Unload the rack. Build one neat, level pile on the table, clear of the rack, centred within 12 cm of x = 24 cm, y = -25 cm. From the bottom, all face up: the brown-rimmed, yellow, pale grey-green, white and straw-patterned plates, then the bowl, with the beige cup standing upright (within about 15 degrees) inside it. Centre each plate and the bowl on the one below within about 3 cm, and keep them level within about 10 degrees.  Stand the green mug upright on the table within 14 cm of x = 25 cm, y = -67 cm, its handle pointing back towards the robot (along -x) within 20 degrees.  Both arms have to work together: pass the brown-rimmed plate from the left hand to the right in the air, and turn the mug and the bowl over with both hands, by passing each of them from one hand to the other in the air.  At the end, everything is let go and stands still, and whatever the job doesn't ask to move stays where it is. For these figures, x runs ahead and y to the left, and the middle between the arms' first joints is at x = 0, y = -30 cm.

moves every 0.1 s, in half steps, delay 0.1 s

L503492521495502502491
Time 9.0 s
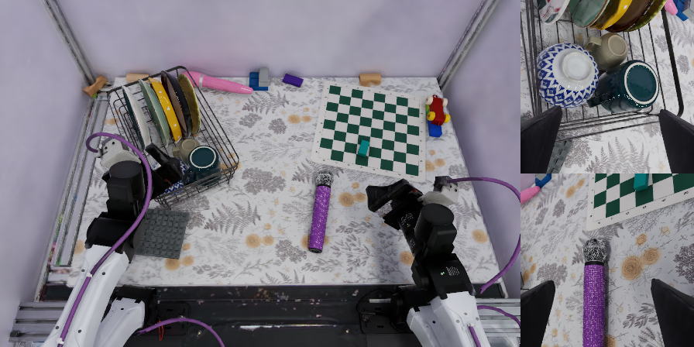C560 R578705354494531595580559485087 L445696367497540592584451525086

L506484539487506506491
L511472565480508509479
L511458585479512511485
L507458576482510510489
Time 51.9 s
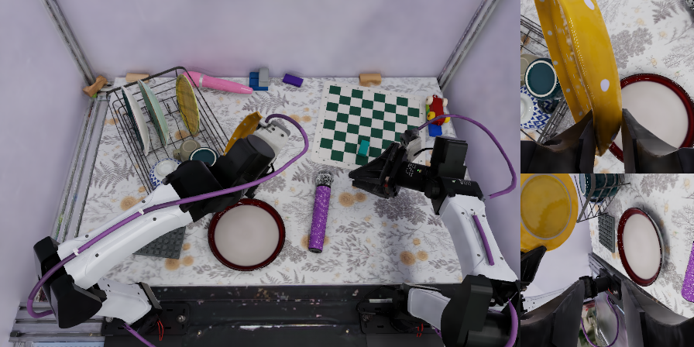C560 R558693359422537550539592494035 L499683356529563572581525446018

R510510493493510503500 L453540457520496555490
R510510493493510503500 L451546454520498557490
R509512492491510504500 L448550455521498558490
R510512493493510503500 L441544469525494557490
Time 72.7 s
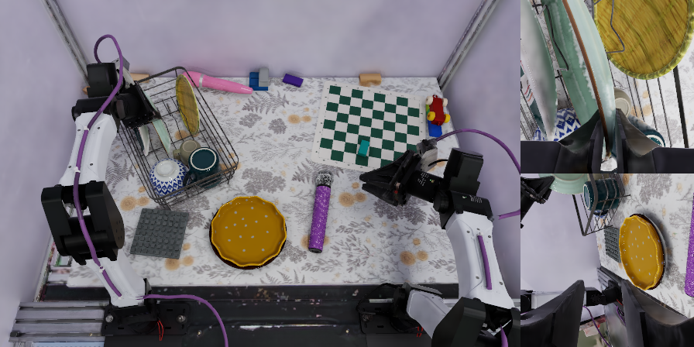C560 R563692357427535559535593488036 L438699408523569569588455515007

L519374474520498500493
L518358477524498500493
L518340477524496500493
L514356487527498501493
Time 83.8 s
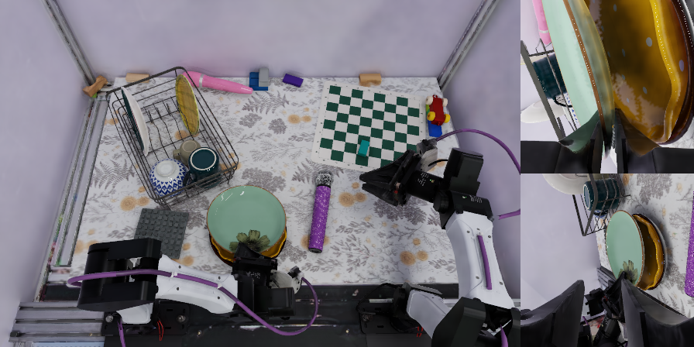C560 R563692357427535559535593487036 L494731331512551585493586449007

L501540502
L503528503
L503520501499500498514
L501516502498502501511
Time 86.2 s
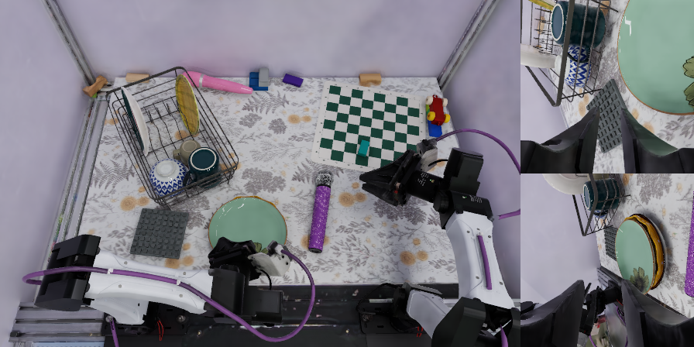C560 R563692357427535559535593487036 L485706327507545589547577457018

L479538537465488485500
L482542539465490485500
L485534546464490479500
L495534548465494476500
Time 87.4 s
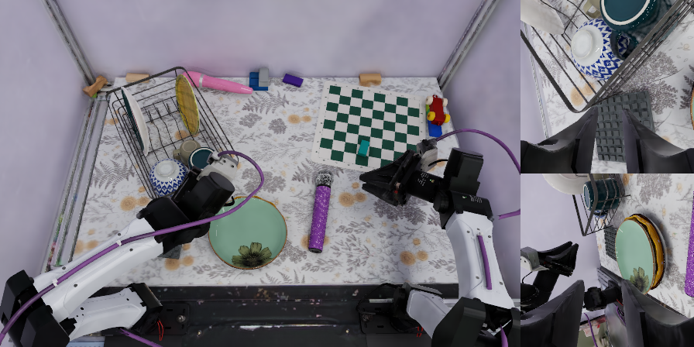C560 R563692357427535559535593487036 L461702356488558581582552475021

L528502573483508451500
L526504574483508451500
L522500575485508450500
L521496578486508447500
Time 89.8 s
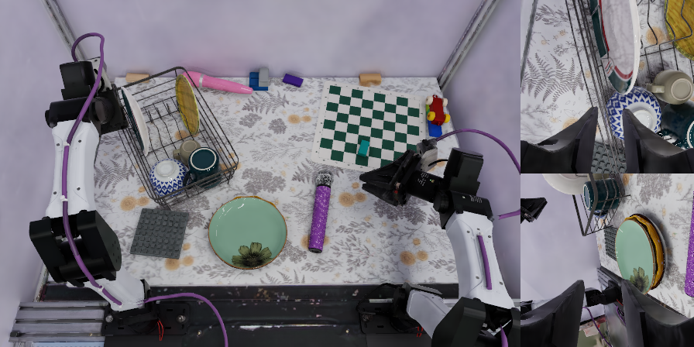C560 R563692357427535559535593487036 L419690395495573568596486522021

L544522535502518471500
L543516533504518470500
L544510531505518472500
L543504529508518473500
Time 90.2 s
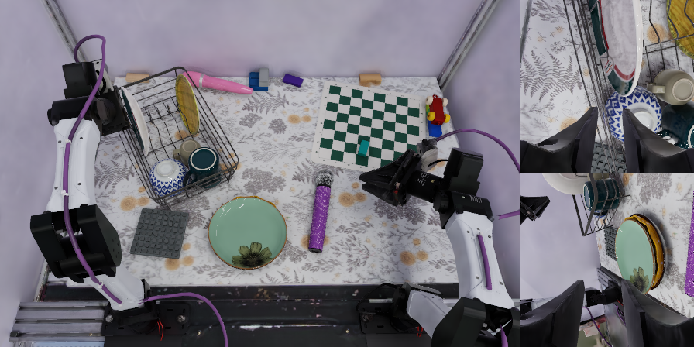C560 R563692357427535559535593487036 L419692396496575566596485523021

L542502530508516473500
L542502530508516473500
L542502530508516473500
L540500526508516474500
L539496520507516477500
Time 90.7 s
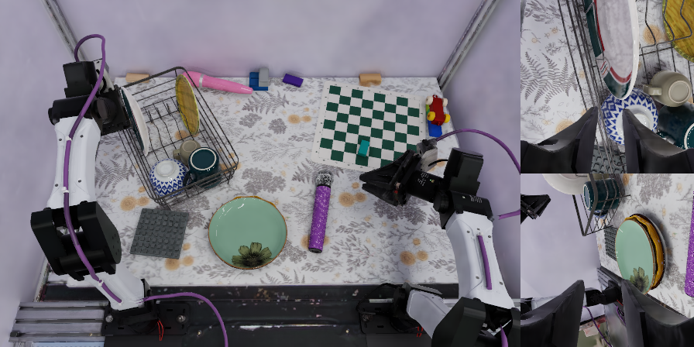C560 R563692357427535559535593487036 L420693398498575566596482523021

L536490513507516482500
L532490508506514484500
L526492504503512488500
L520498500502510490500
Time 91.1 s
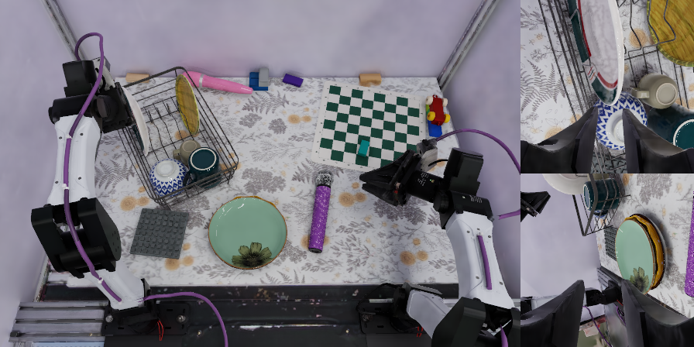C560 R563692357427535559535593487036 L423693400505573568595476519021

L513500499500506496500
L507502497
L503504497
L500504496
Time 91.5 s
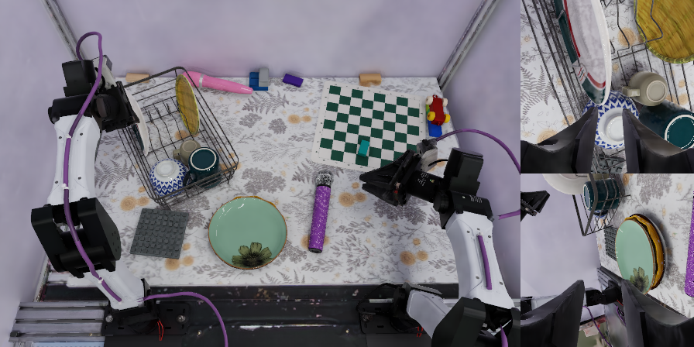C560 R563692357427535559535593487036 L425692400510572569595472515021

L500504496
L500504496
L500504496
L500504496
L500504496
L500504496
L498504496
L498504496
L501516506
L505528517
L507540530
L507546541
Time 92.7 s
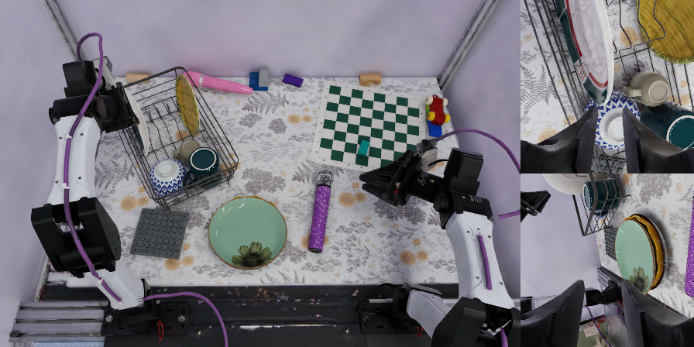C560 R563692357427535559535593487036 L424693400509572568595473516021

L508542538
L509536535
L507528532
L507524532
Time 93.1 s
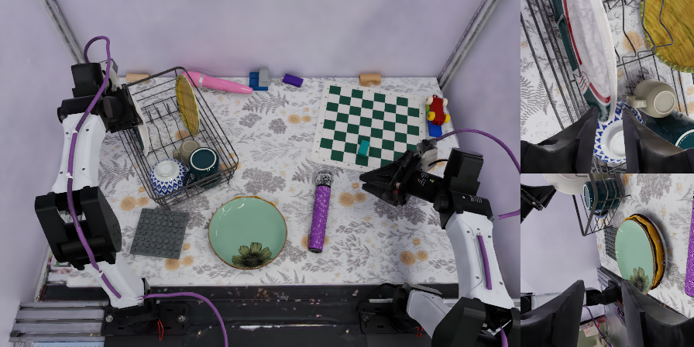C560 R563692357427535559535593487036 L425699404509573568595474516021

L508524529
L507520521
L506520519
L508518518
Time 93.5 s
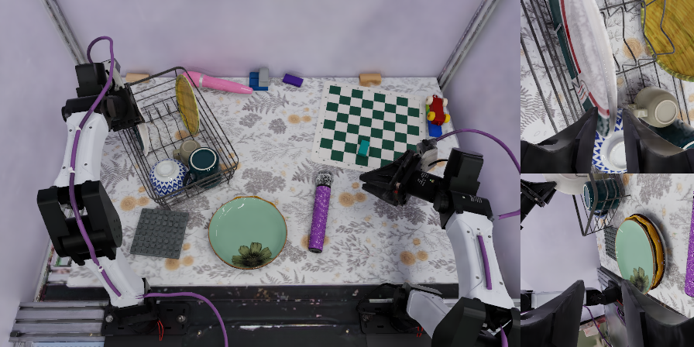C560 R563692357427535559535593487036 L425701407509573568595474516021

L509522520
L510526522
L508522518
L508516514
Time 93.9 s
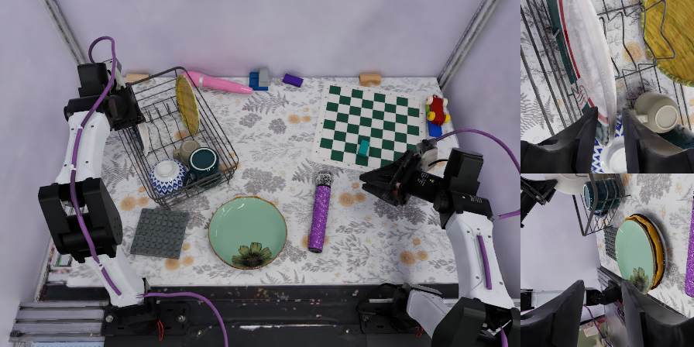C560 R563692357427535559535593487036 L425703409509573568595474516021

L507510510
L506506508
L506506508
L508508508
L508508508
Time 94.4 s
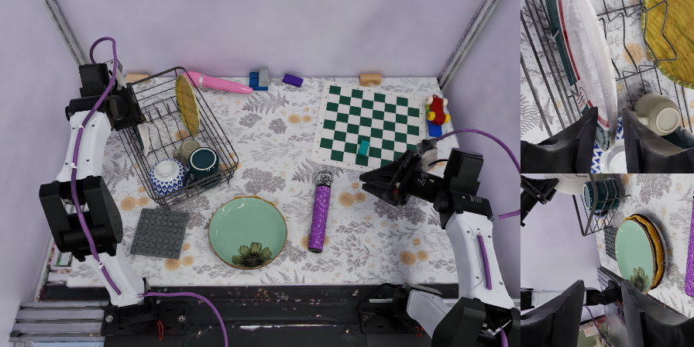C560 R563692357427535559535593487036 L425704410508573568595474516021

L505508507
L501506502
hold
hold
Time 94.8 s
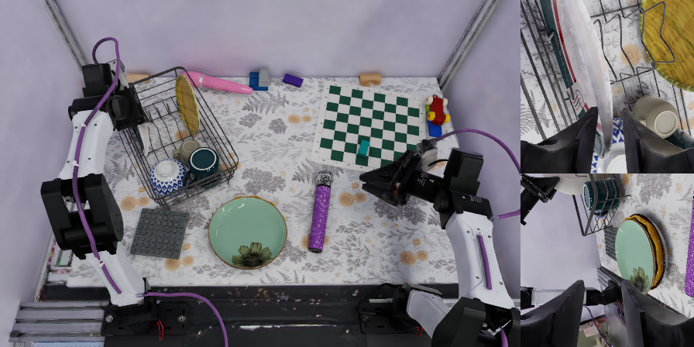C560 R563692357427535559535593487036 L426705410509573568595473516021

hold
L499498498500500500478
L499498498500500500478
L499498498500500500487
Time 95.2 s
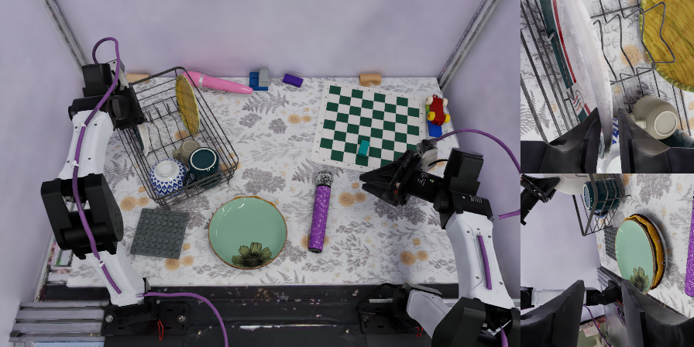C560 R563692357427535559535593487036 L426705411509573568595473516009

L499498498501502502495
L499498498501502502495
L499498498501502502495
L491496495504502494495
L485494491508502488495
L482492488510504483495
L482488488512504477495
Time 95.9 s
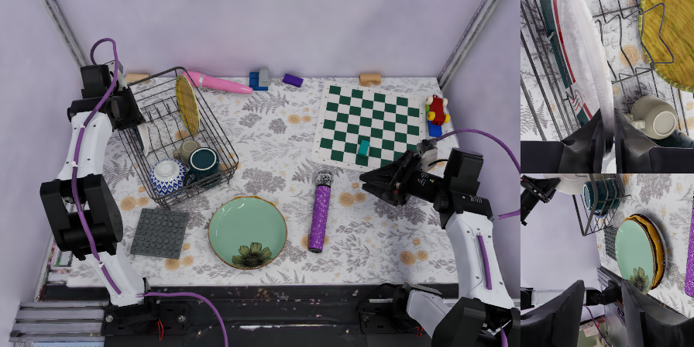C560 R563692357427535559535593487036 L426705410511571569594470516006

L489484490509502481495
L495480493505502487495
L501474493503500492495
L502468490503500492495
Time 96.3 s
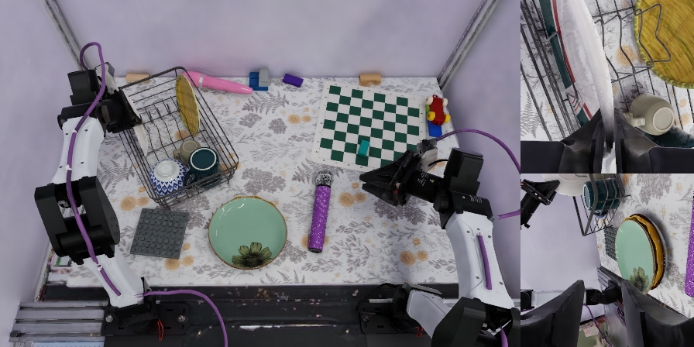C560 R563692357427535559535593487036 L424704409516568571592464514006

L504460485503500492495
L505450481505500491495
L510440474504500489495
L515430469506500489495
L520422467506500489495
L522416466508498488495
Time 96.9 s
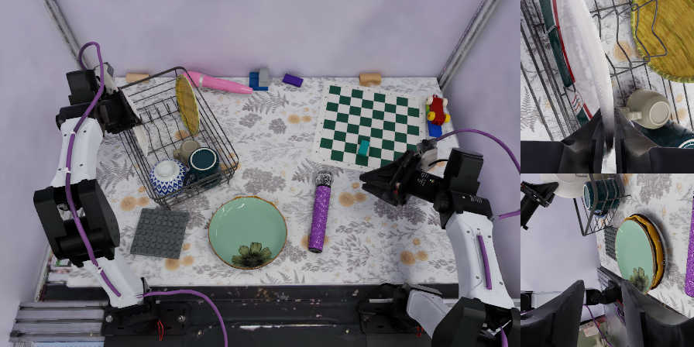C560 R563692357427535559535593487036 L424703407517569570592463514006

L524410470509498492495
L525404472512498493495
L522398471513498494495
L520392471514498496495
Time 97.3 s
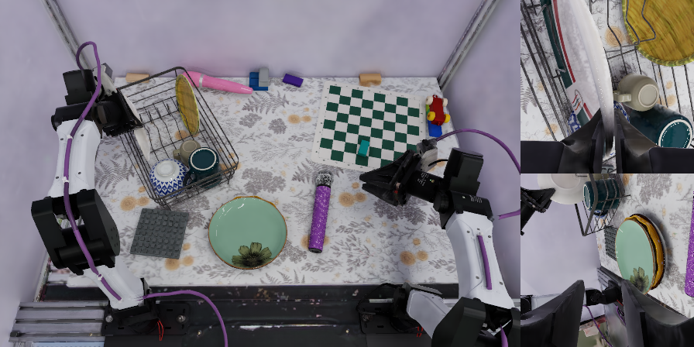C560 R563692357427535559535593487036 L427698401519570569591460515006

L519382470514498498495
L520374467514496498495
L520368465513496499495
L521366464513496499495
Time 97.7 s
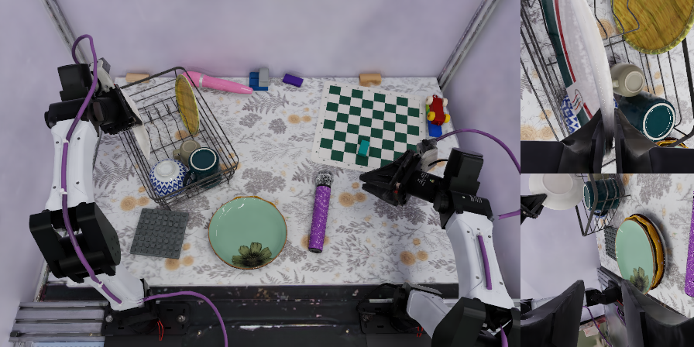C560 R563692357427535559535593487036 L429689397520569569590460514006

L518392472512498497495
L515422480510498498495
L511448484507498497495
L509456492507498497495
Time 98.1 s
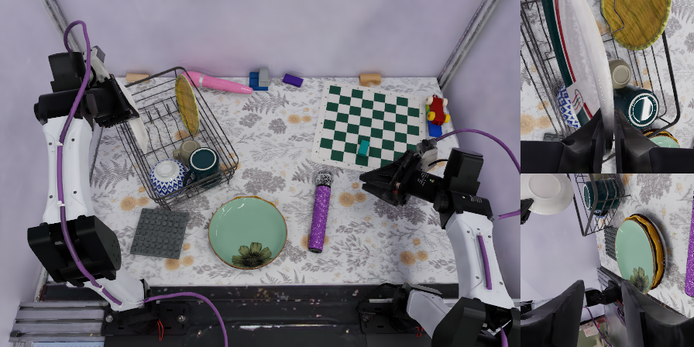C560 R563692357427535559535593487036 L431679394519569570591460514006

L508452499512498497495
L507450501514498496495
L506452504514498498495
L505460502513500499495
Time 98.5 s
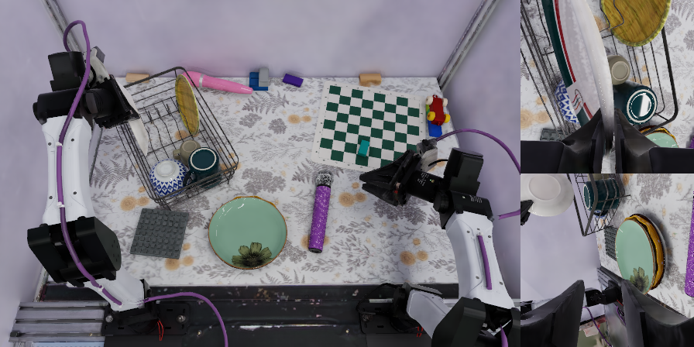C560 R563692357427535559535593487036 L431678393519569570590460515006

L504474500508500499495
L503490503
L502502504
L502506505
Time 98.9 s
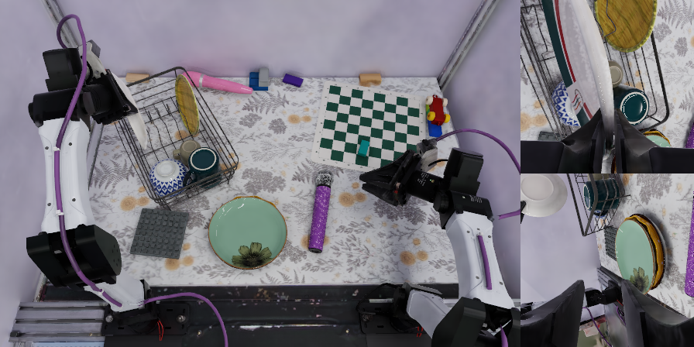C560 R563692357427535559535593487036 L431673393518565573590459514006

L502506505
L502506504
L500506504
L500506504
L498506505
L498506505
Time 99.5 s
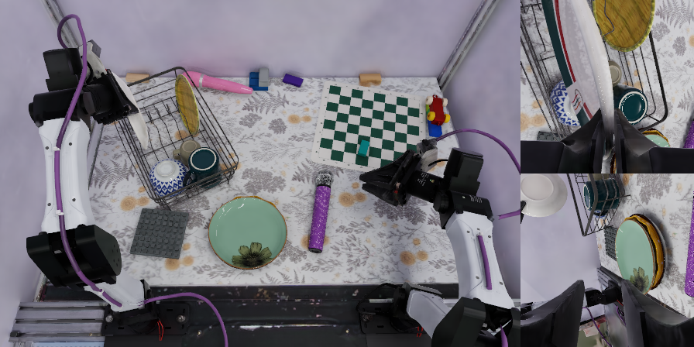C560 R563692357427535559535593487036 L432673393519565573590458514006

L498506505
L498506505
L497506503
L499506503
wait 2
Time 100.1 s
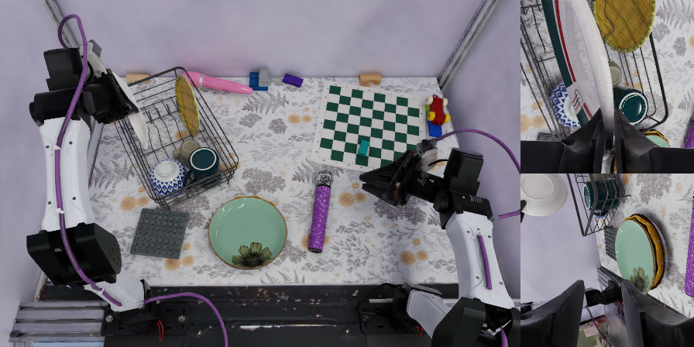C560 R563692357427535559535593487036 L432673394519565573590458513006

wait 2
L522504486501506508495
L543504473503510516495
L563504455507516525495
L569494439510520533495
L557482440515516535495
L547482442518516536495
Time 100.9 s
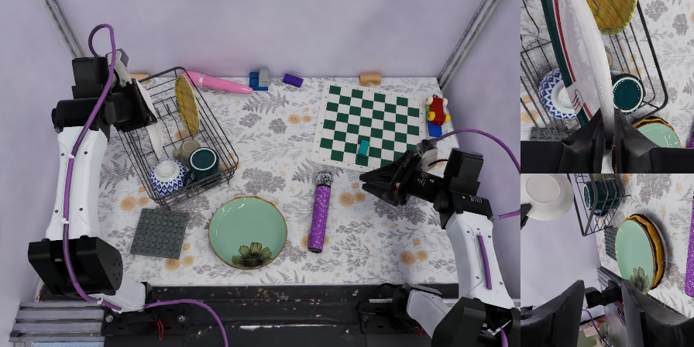C560 R563692357427535559535593487036 L444676388522567571594465503006

L543494444517514538495
L534504448512512538495
L535508445512512538495
L532504444515512539495
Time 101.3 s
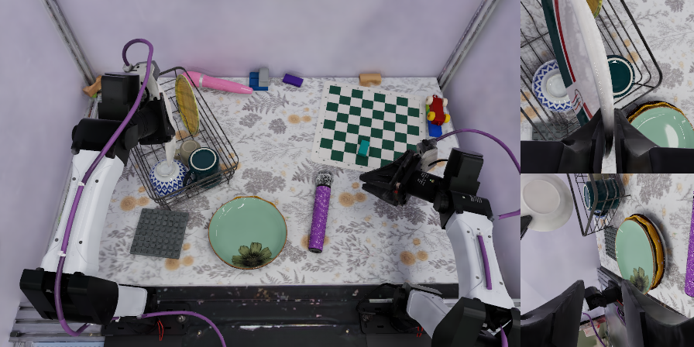C560 R563692357427535559535593487036 L456675379523565572597478489006

L523506448514508537495
L524504446515510539495
L523504448516510541495
L515508454515506539495
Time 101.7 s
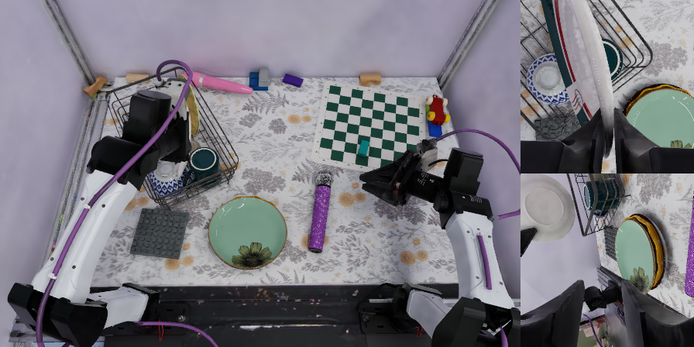C560 R563692357427535559535593487036 L465677369522565573597492477006

L515512450516508541495
L512514447517506543495
L502512455516504541495
L506514454516506541495
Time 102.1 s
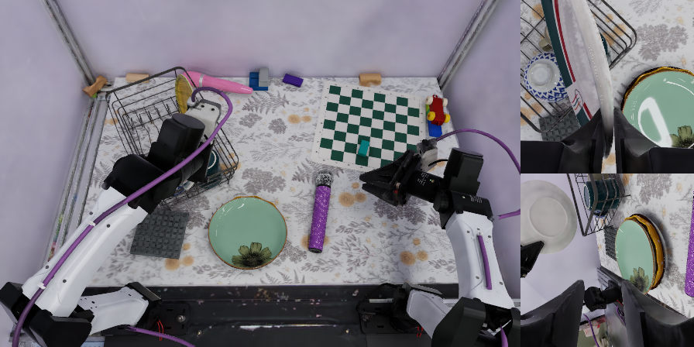C560 R563692357427535559535593487036 L475679360523564574593508465006

L501518452517504545495
L490520458517500543495
L494522452517504545495
L491524454518502547495
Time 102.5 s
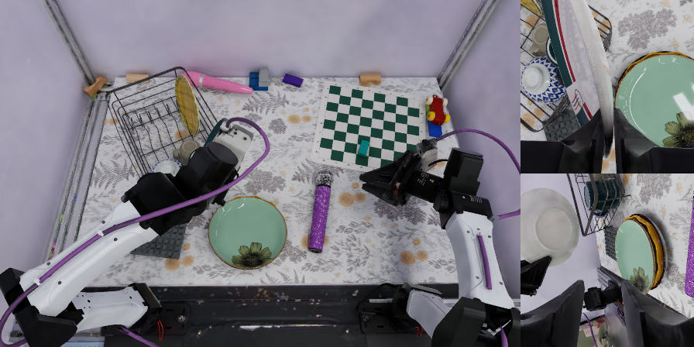C560 R563692357427535559535593487036 L484682351524562574586522454006

L478520466517498543495
L487528460518502547495
L488534462521502552495
L476532476518496547495
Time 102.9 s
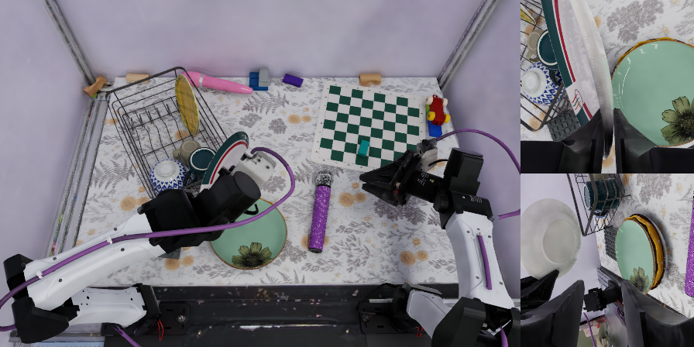C560 R563692357427535559535593487036 L490684343525561576578534447006

L483536470520502550495
L480536474523502551495
L483542470528508560495
L492552466529514561495
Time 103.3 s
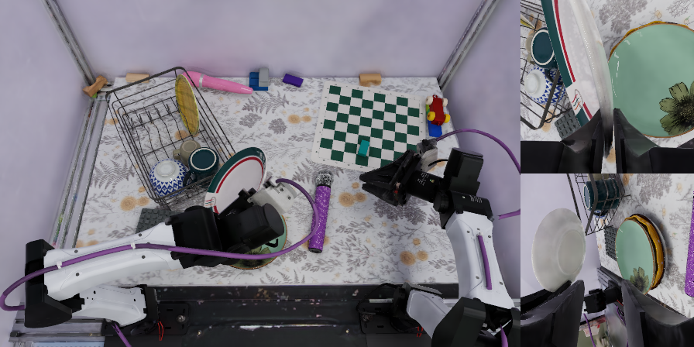C560 R563692357427535559535593487036 L495690335523561576566547442006

L482558479532514562495
L476554491536514561495
L475554502537516560495
L479554511539520559495
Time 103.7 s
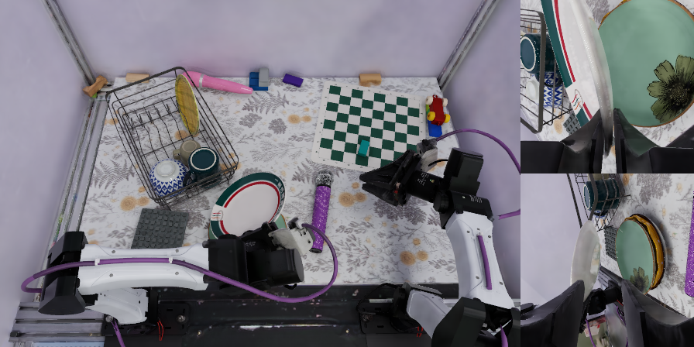C560 R563692357427535559535593487036 L499703327520563575545562436006

L476560519541522558495
L474556525539524555495
L473532527537518545495
L473520527537516539495
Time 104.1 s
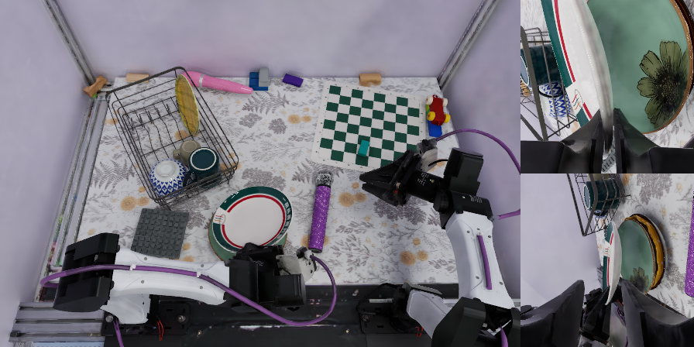C560 R563692357427535559535593487036 L500717325517562577521574436006

L473510529536512532495
L466512528535510535495
L464510527532508534495
L466504526532506532495
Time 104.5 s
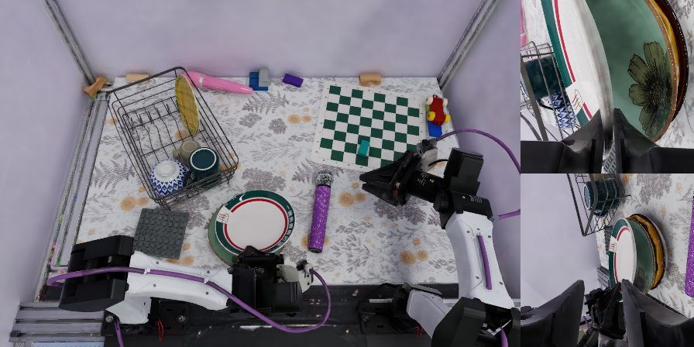C560 R563692357427535559535593487036 L500724326519560578509578438006

L467490523531504526495
L467488523530502524495
L465488524529500522495
L463492525528498523495
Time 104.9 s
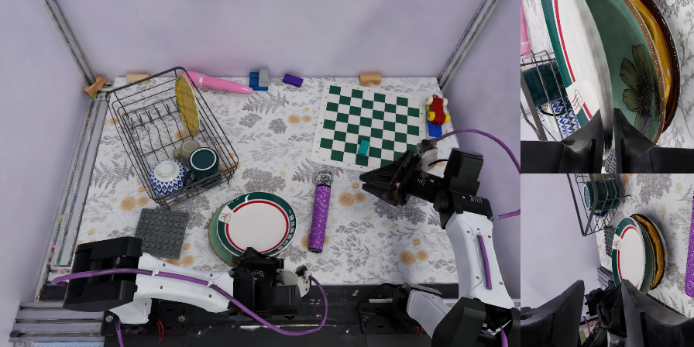C560 R563692357427535559535593487036 L500727326521559578504579439006

L460494524528498525495
L460494524528498525495
L460490522528496523495
L460482522527496521495
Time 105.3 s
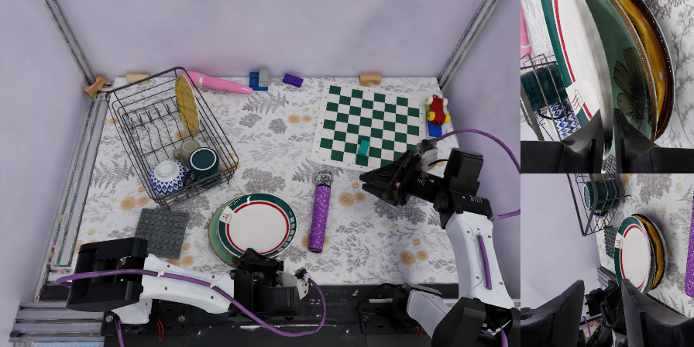C560 R563692357427535559535593487036 L500729327521559578501580440006

L461480521526494519495
L461480521524494520495
L460480522524494520495
L459480520525494522495
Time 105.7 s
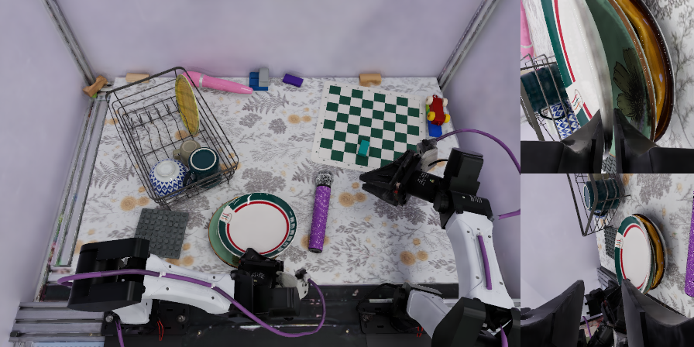C560 R563692357427535559535593487036 L500729327521558579501580440006

L461480520524494520495
L467480519523496518495
L474480516519496513495
L483480512515496509495
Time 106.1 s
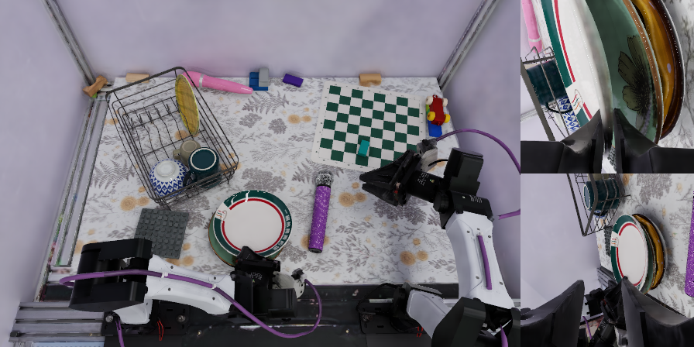C560 R563692357427535559535593487036 L497729328517555582496583445006

L491484508511498504495
L497490503507498501495
L503494501
hold
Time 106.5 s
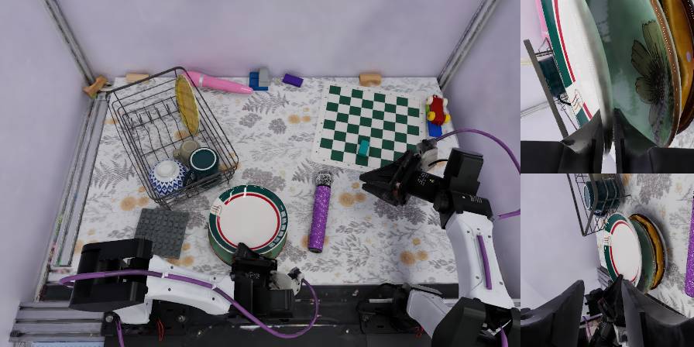C560 R563692357427535559535593487036 L495727329514551585493586450006

L504500500
L504500500
L504500500
L504500498
L504500500
L504500500
L504500500
L504500498
L504500498
L504516498
L502532499497502497495
L501540497
